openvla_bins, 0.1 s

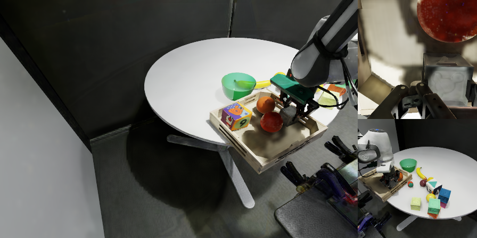R 434 -18 691, 9 69 71, -38 -64 67, 48. Camera 554, -8 -70 -71

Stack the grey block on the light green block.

127 118 117 128 128 128 24
